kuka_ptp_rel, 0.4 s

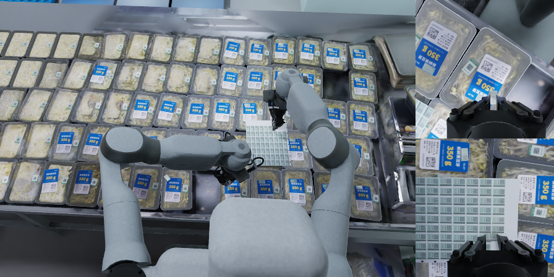R joints 34 77 -112 35 50 -8 -68, 674 -209 96, 0 1 -100, 100 7 0, 22. L joints 149 76 -97 -93 -6 20 68, 408 -21 96, 0 0 -100, -54 84 0, 12. Camera -43 35 1319, 47 2 -88, 5 -100 0

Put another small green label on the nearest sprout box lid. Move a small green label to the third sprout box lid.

R: PTP_REL {A1 10.45, A2 -4.88, A3 0.00, A4 28.05, A5 -1.62, A6 -7.20, A7 9.77}
R: GRIP(16.4)
L: PTP_REL {A1 -3.65, A2 -15.93, A3 2.77, A4 -6.82, A5 1.43, A6 -4.55, A7 -0.72}
L: GRIP(5.5)
